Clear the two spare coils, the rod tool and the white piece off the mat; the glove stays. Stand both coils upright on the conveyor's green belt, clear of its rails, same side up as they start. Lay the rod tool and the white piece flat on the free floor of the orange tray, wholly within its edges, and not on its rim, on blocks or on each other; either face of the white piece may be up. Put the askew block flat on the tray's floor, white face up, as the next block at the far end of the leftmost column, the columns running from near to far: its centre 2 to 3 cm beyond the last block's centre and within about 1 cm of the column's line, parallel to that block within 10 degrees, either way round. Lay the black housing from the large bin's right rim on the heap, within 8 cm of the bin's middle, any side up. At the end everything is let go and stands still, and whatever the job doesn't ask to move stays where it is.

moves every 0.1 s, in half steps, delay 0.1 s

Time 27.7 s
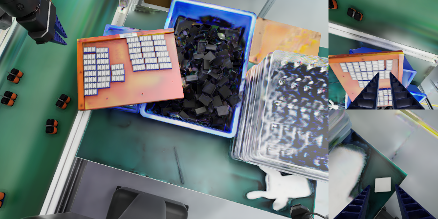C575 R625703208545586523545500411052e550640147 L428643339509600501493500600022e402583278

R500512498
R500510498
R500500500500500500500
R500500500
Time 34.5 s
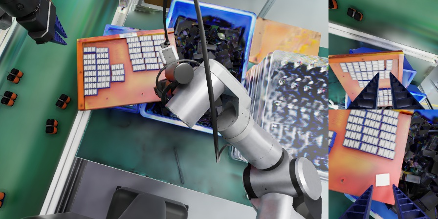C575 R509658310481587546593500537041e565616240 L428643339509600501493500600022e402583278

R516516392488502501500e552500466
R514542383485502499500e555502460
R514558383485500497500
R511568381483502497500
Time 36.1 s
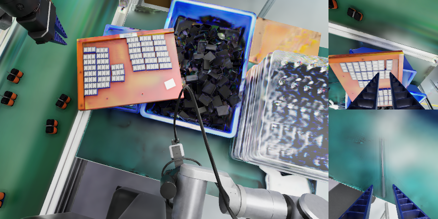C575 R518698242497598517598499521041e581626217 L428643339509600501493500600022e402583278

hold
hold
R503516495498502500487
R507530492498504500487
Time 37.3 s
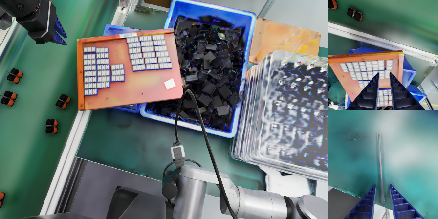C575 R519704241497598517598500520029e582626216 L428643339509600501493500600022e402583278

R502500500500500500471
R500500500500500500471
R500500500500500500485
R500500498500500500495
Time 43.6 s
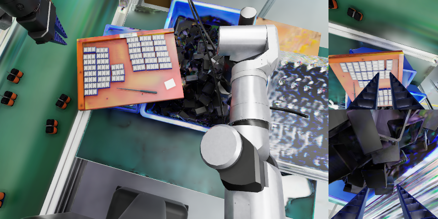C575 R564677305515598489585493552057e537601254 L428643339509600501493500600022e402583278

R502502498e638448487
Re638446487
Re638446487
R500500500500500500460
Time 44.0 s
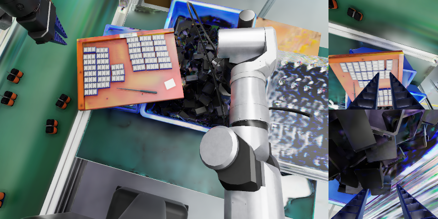C575 R566678304516598489585492552057e538602254 L428643339509600501493500600022e402583278

R500500500500500500460
R500500500500500500460
R500500500500500500460
R500500500500500500460
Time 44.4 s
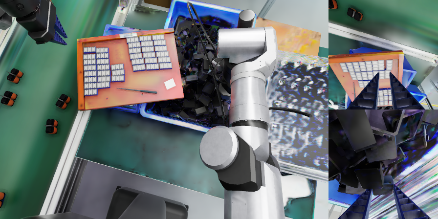C575 R566678304516598489585492552042e538601254 L428643339509600501493500600022e402583278

R500500500500500500460
R502472498498500498490
R502444498493500497490
R493424514500500500490
R481420525505498505490e495448507
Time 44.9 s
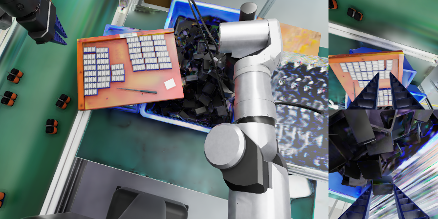C575 R566671304517598487585492552042e539597255 L428643339509600501493500600022e402583278

R461442547517498513490
R444462565523496522490
R441478570525496523490e502472502
R446482571527494523490e498482500
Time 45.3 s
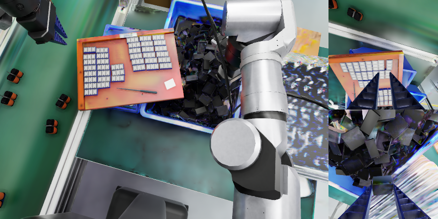C575 R558661315507600499585494552042e539589255 L428643339509600501493500600022e402583278

R441492570528494525490e490496500
R444494571528496525490
R446510563526496525490
R452522553523494524490
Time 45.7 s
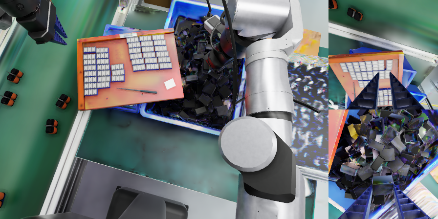C575 R547659330490597520584497555042e539588256 L428643339509600501493500600022e402583278

R468534533516496515490
R483536516508498509490
R491522504
R492508500
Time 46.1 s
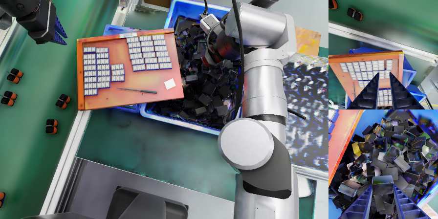C575 R542665336480594529583500556042e539591255 L428643339509600501493500600022e402583278

R494500501
R496500501
R498498500
hold
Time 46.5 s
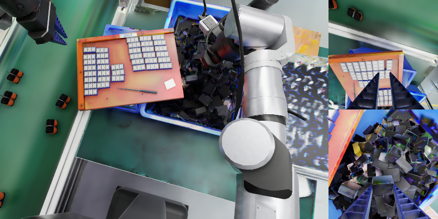C575 R541666337480593529582500557042e540592255 L428643339509600501493500600022e402583278

hold
hold
hold
R498504500
R500508500
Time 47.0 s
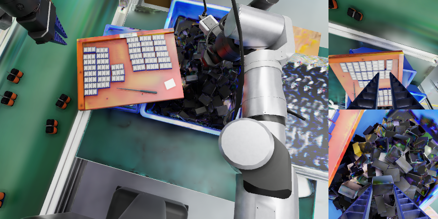C575 R541666336480593529582500557042e539592255 L428643339509600501493500600022e402583278

R504510499
R506512499
R502512500
R500514500
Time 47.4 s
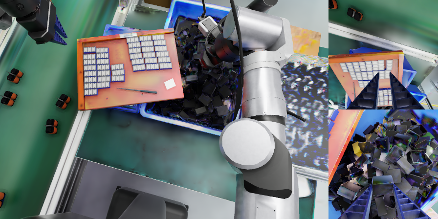C575 R541667336479593529582500557042e540592255 L428643339509600501493500600022e402583278

R502514500
R506514499e494510499
R500500500
R500500500500500500490
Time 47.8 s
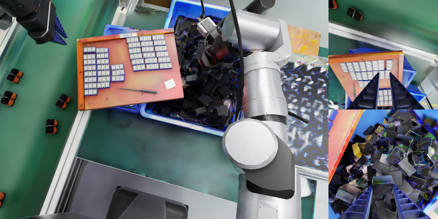C575 R540669337479593530582500557042e541593255 L428643339509600501493500600022e402583278

hold
hold
hold
hold
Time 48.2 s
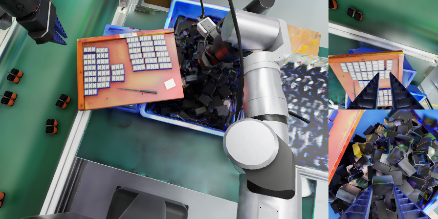C575 R540669337479593530582500557042e541593255 L428643339509600501493500600022e402583278

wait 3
R500500500500500500516
R500500500500500500516
R505478493498500498513
R510456488495500497500
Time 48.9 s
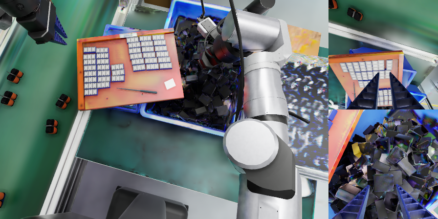C575 R541668336479593529582501557055e541592255 L428643339509600501493500600022e402583278

R512426487495502495500
R513410485495500495500
R512414489497500495500
R514426491
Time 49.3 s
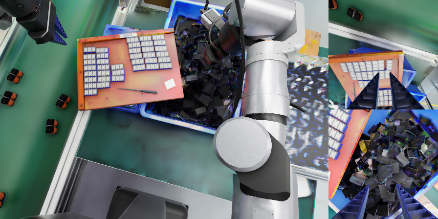C575 R542655333481595525582501557056e537587256 L428643339509600501493500600022e402583278

R511446494499500496500
R509458496
R507478496
R506490501
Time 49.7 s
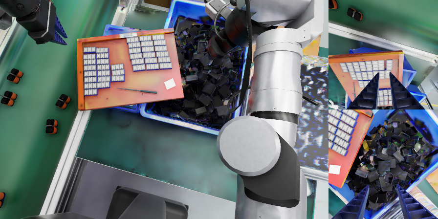C575 R543645332483596524582501557056e537582256 L428643339509600501493500600022e402583278

R504496499
R504496499
R504498499
R504496501
R504498501
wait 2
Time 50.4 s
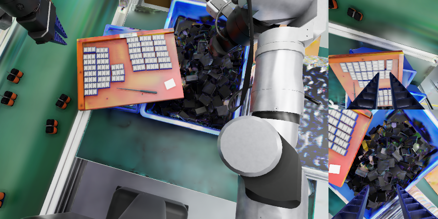C575 R544644332483596524582500557056e537581256 L428643339509600501493500600022e402583278

hold
hold
hold
hold
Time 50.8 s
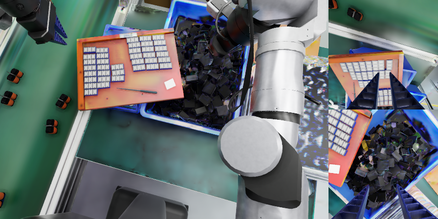C575 R544644332483596524582500557056e537581256 L428643339509600501493500600022e402583278

hold
hold
hold
hold
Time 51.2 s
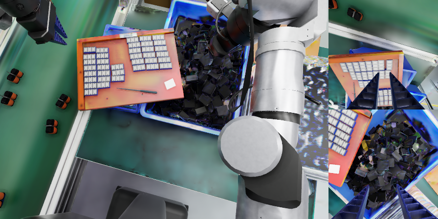C575 R544644332483596524582500557056e537581256 L428643339509600501493500600022e402583278

hold
hold
hold
hold
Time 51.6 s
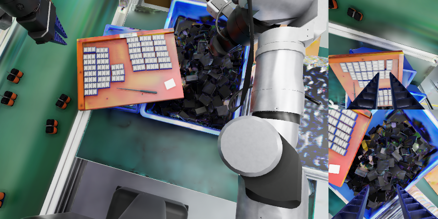C575 R544644332483596524582500557056e537581256 L428643339509600501493500600022e402583278

done
